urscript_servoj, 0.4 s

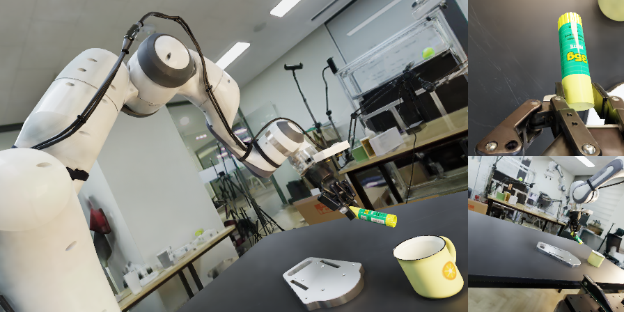R joints -5 45 4 -93 -31 128 -65, 653 -88 137, -10 -37 -92, -99 10 7, 30. Camera -60 -474 378, 71 70 6, 65 -62 -44
servoj([-0.0796, 0.7804, 0.0689, -1.6222, -0.5446, 2.2288, -1.1385])
rq_move(164)

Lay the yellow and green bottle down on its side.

servoj([0.2143, 1.2865, -0.1227, -1.0651, -0.7039, 1.9477, -0.8549])
rq_move(255)
